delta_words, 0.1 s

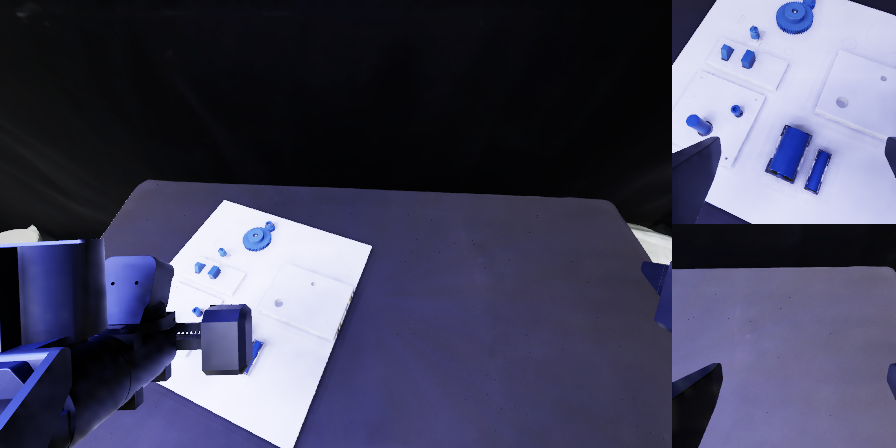R 360 270 147, 8 64 76, 99 0 -10, 86. L -183 350 136, -2 78 62, 100 0 3, 85. Camera 543, -1 78 63, 100 2 0

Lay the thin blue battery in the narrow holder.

R right 0 tipaway 0 open 1 L left 3 up 7 tipaway 2 ccw 2 open 1
